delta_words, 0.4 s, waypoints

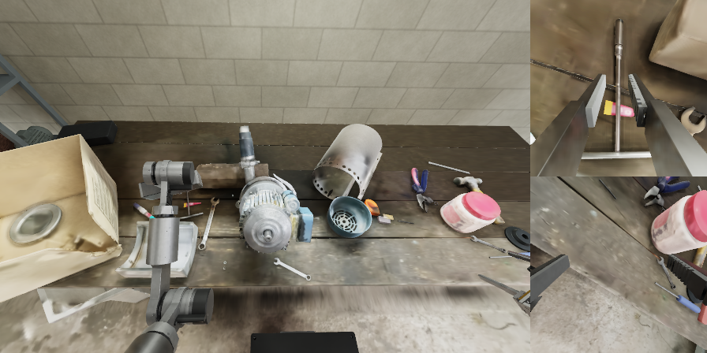R 614 547 119, 0 82 57, 79 -36 50, 92. L -289 647 398, -13 90 40, 95 0 32, 22. Camera 701, 2 81 59, 100 -2 0

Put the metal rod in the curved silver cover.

R right 0 tipaway 0 L left 1 down 40 tipaway 0 close 1
